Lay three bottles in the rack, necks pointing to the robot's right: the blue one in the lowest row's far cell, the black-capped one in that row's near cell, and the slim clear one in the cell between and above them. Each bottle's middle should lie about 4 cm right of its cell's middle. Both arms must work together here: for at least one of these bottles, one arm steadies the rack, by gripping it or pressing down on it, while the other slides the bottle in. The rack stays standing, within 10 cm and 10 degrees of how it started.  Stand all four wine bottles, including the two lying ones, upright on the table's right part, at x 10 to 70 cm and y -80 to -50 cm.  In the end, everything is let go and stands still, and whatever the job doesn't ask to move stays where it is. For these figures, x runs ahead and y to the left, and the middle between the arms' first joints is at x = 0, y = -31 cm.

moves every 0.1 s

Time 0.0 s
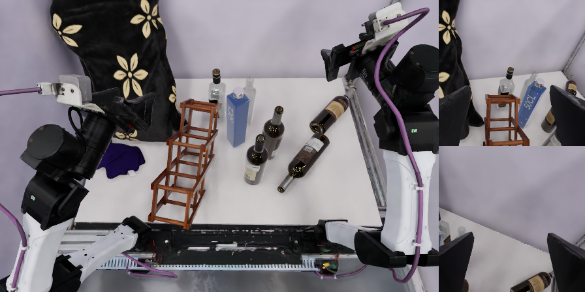C560 R566603378468494594592476530085 L453610347530487594592478468085

R497514499496499500500
R494527498492497499500
R491541496488496499500
R489544493487495499500
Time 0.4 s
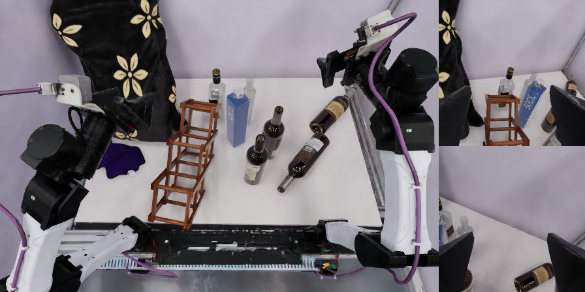C560 R565613379467502594592478533085 L453610347530487594592478468085

R486544491487494499500
R489530491491495499500
R489530492491495499500
R489533492490494499500
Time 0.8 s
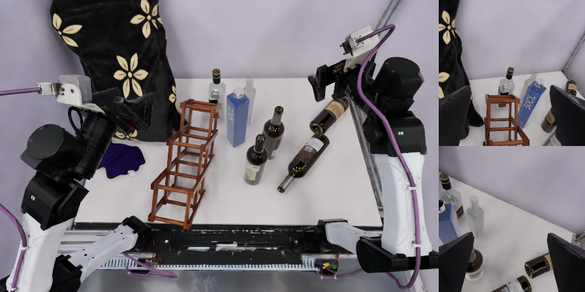C560 R562625377464514592591482539085 L453610347530487594592478468085

R487541491488494499500
R489531492491494499500
R489531492491494499500
R489532492492494499500
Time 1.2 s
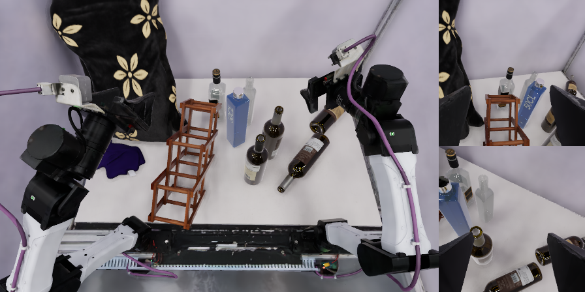C560 R560637376460525588589487544085 L453610347530487594592478468085

R487539491490494499500
R489530492492494499500
R489529493492494499500
R489530493492494499500
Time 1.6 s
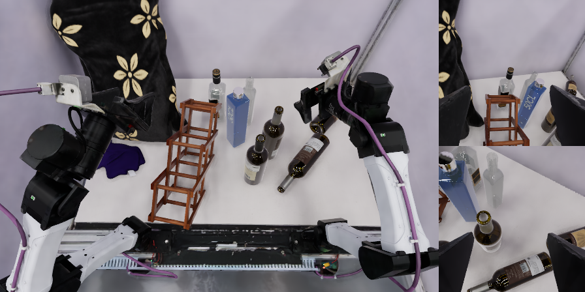C560 R557648374457535583587491548085 L453610347530487594592478468085

R487540492489493499500
R489531493492494499500
R489529493492494499500
R490527493493494499500
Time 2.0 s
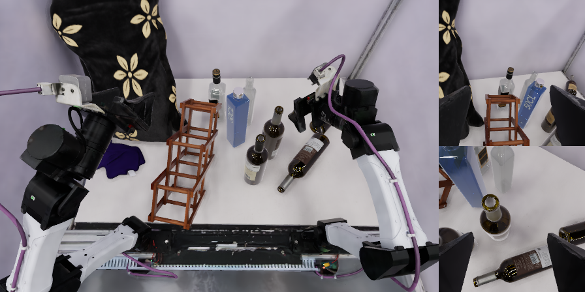C560 R555660372455544578585496552085 L453610347530487594592478468085

R489529493493494499500
R490528494493495499500
R491520495495495500500
R492515497496496500500
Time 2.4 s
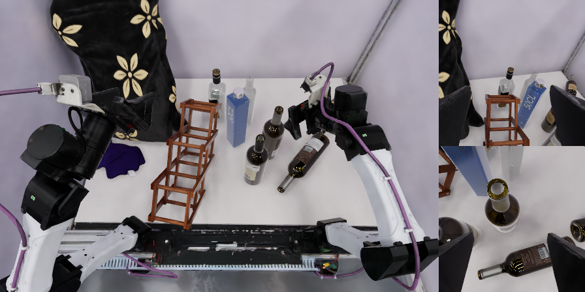C560 R553668371453550573584499555085 L453610347530487594592478468085

R493513498497496500500
R493512498497496500500
R494512498497496500500
R494511499497497500500
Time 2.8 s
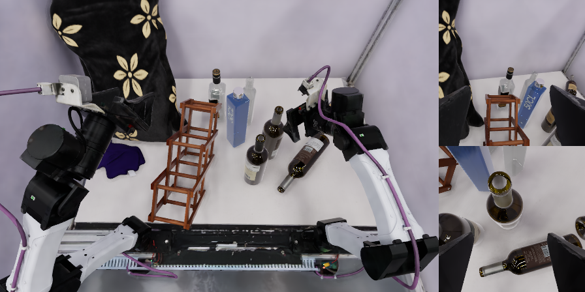C560 R552672370452553570583501555085 L453610347530487594592478468085

R494511499497497500500
R494511499497496500500
R495508499498497500500
R495505499499497500500
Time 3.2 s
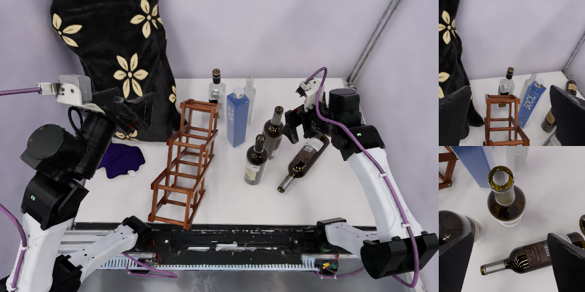C560 R552675370452555569583502556085 L453610347530487594592478468085

R495503499
R495502499
R496502499
R497501500
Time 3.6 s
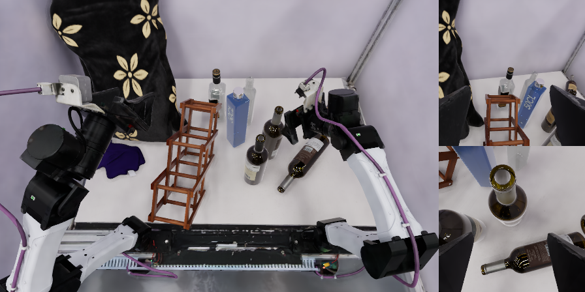C560 R551675369452555568582502557085 L453610347530487594592478468085

R497501500
R497500500
R498500500
hold
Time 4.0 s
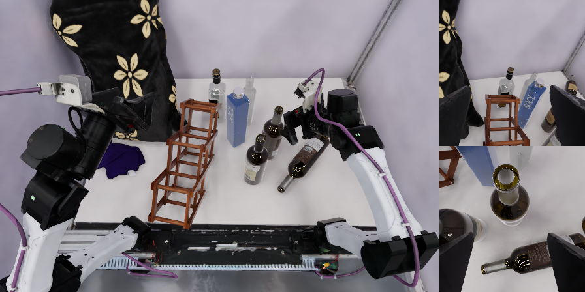C560 R551675369451555567581502558085 L453610347530487594592478468085

hold
hold
hold
R495501511502501501500
R489503521504503501500
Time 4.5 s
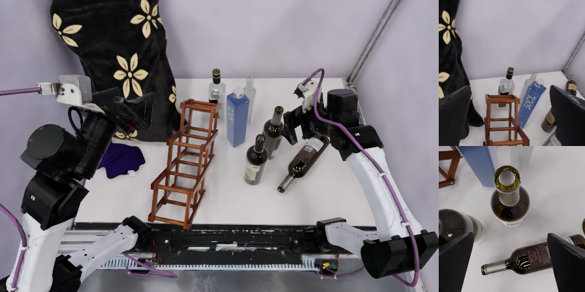C560 R550676370450555567581502559085 L453610347530487594592478468085

R482510531504502501500
R480515536504503501500
R488509529503505501500
R491509526503506501500
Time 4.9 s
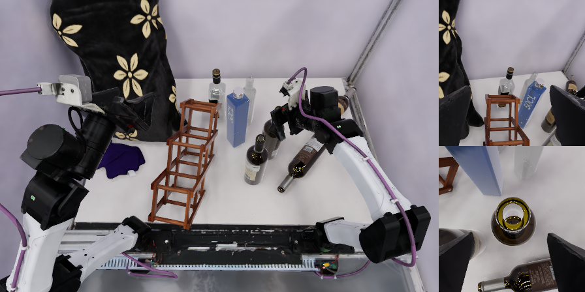C560 R543682377448555565579502561085 L453610347530487594592478468085

R491508524503505501500
R491510521501505501500
R492515518499504501500
R497508511499505501500
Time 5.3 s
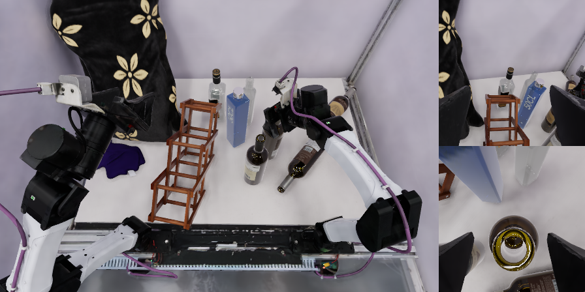C560 R539687382448556564579502562085 L453610347530487594592478468085

R501501507500505501500
R502496505501505501500
R503495505501505501500
R503495504501504501460
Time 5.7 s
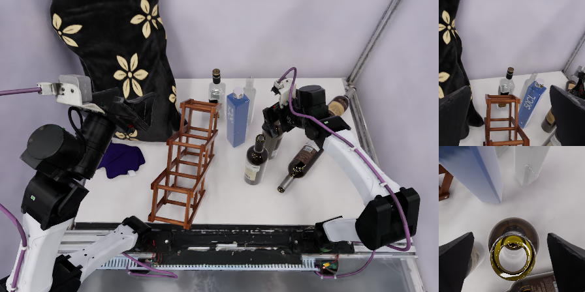C560 R539688383448556565579502561080 L453610347530487594592478468085

R503496504501504501460
R502496504501504501460
R502496503501503500460
R501497502501502500460
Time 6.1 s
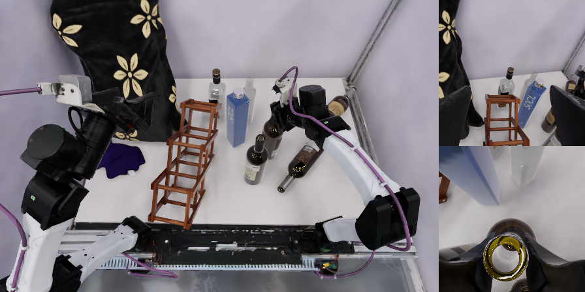C560 R539687383450555567581503559031 L453610347530487594592478468085

R500497501501501500471
R500497501501500500471
R500497500501499500471
R497481506507499502490
R494465512513498505490
R495460508511498504490
R496455504508498503490
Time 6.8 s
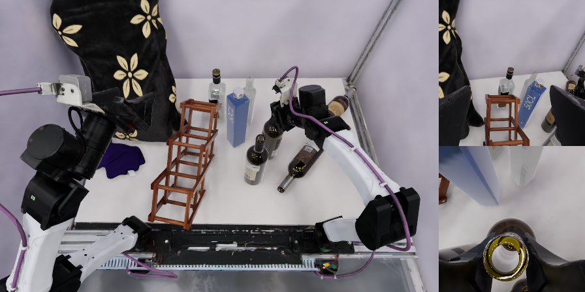C560 R540687383451556567581503558031 L453610347530487594592478468085

R500439509508497502490
R502425514509496502490
R508430527511495502490
R514443533511494502490
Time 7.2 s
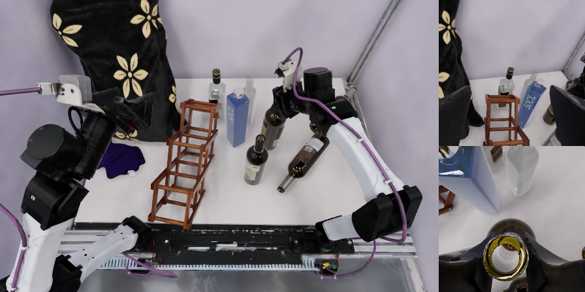C560 R540672388450554568581502558031 L453610347530487594592478468085

R519459535509494501490
R520469536507495500490
R519469536508494501490
R517466535510493502490
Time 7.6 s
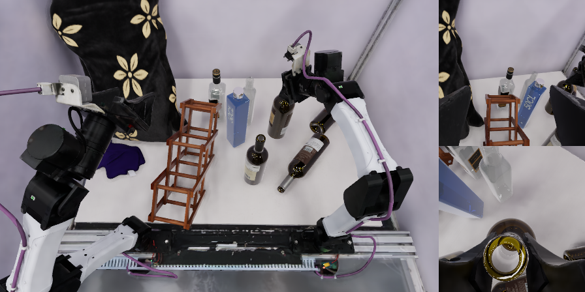C560 R548671400452556567582502557031 L453610347530487594592478468085

R518465536512493502490
R519466538512493502490
R518468537512493502490
R519471537513493502490
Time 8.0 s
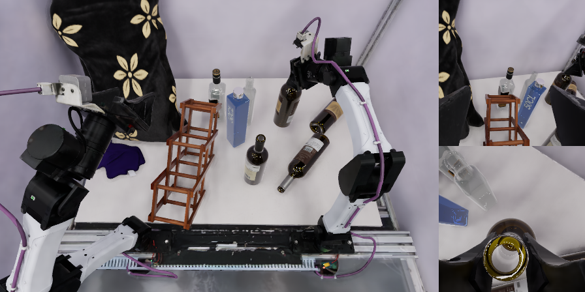C560 R556670412451555568582502557031 L453610347530487594592478468085

R520475537514494501490
R520475537514494501490
R515484532515495501490
R511492526515495501490
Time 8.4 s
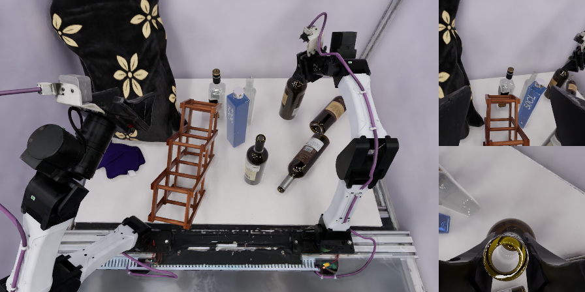C560 R563675422452554569583501556031 L453610347530487594592478468085

R504496514514495502490
R500498509512494502490
R498494505511494502490
R498487504512494502490
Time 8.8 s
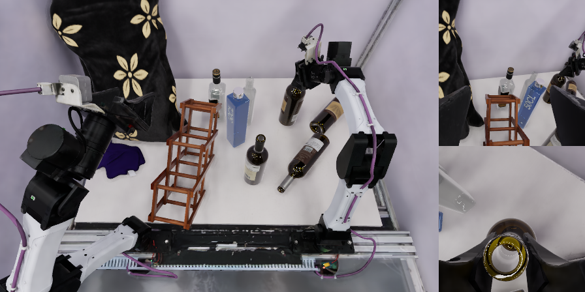C560 R564686423452557567583503556031 L453610347530487594592478468085

R499484504511495502490
R500483502510495502490
R500482500508496501490
R501485498506496501490
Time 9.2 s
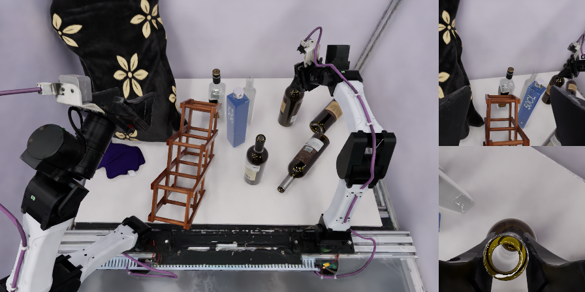C560 R563688423452556567582503557031 L453610347530487594592478468085

R501488497505496501490
R502491496503497501490
R502494495502497501490
R502497495501497501490
R502499494500497501490
R502499494501497501490
R502499494501497501490
R502499494501497501490
R502499494
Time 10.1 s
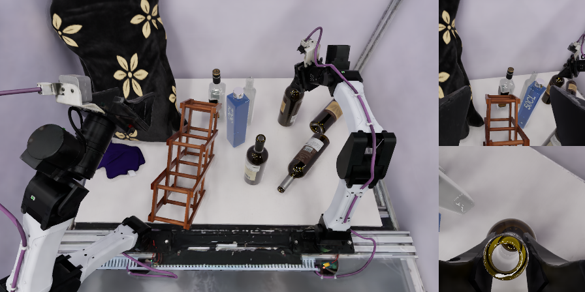C560 R563688423451555568582503557031 L453610347530487594592478468085

R502499494
R502499494
R501499495
R501499496
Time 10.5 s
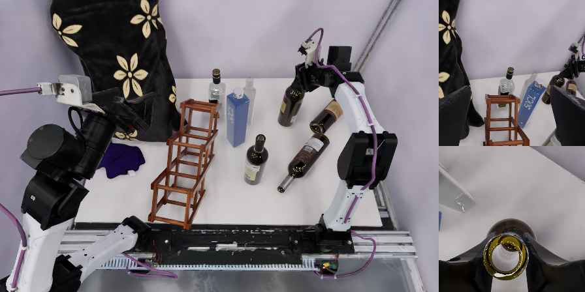C560 R563687423449554567581503559031 L453610347530487594592478468085

R501499497
R501499497
R501499497
R501499498
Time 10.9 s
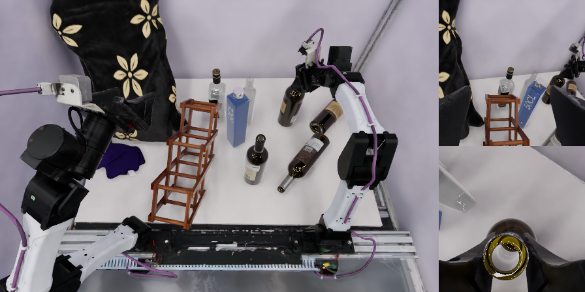C560 R564687422449554567580503559031 L453610347530487594592478468085

R501499498
R501499498
R501499498
hold
hold
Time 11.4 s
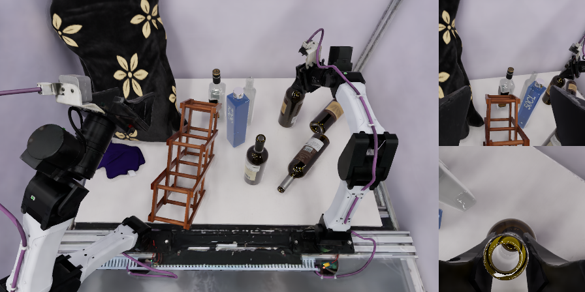C560 R564687422449555566580503559031 L453610347530487594592478468085

hold
hold
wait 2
R500499501500501500540
R500499500500501500540
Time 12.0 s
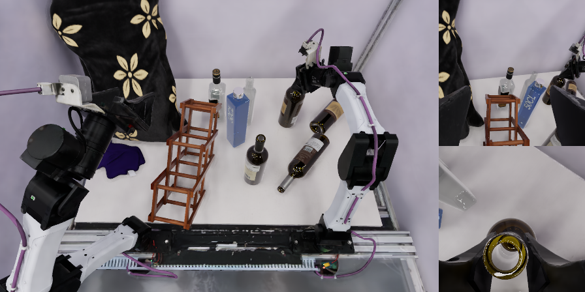C560 R564688421449555566580503560049 L453610347530487594592478468085

R500499500500500500540
R500498501500500500519
R504496493499500500515
R508493485498499500509
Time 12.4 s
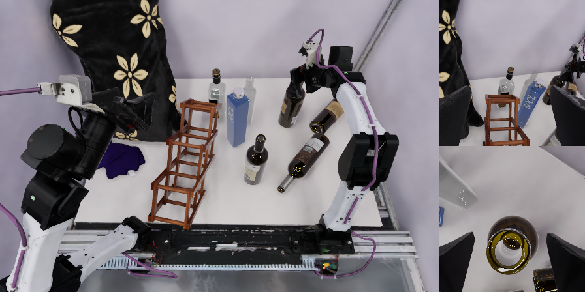C560 R564687420449556566580504559084 L453610347530487594592478468085

R515485476498500500500
R520479470499501500500
R518482470498500500500
R516491465495506501500
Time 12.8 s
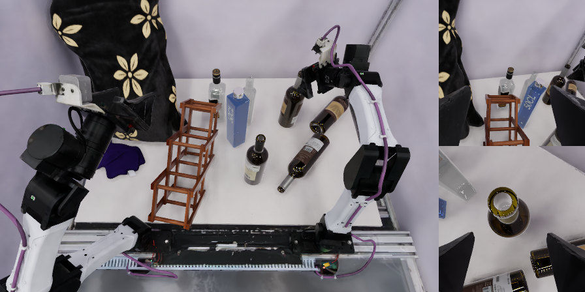C560 R572678412453555569584503555084 L453610347530487594592478468085

R515500462492511501500
R510508470491511502500
R509512474491515502500
R507518478490519502500
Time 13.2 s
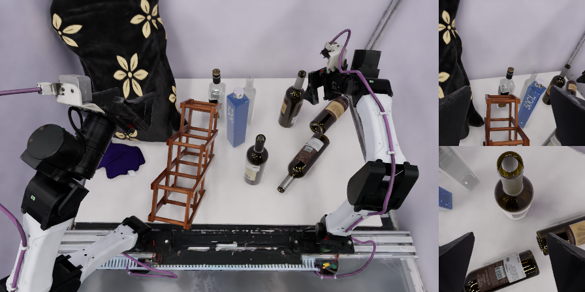C560 R575676402460559570589507545084 L453610347530487594592478468085

R505528475487522502500
R502527476488524502500
R499526477489524502500
R497528477489524502500
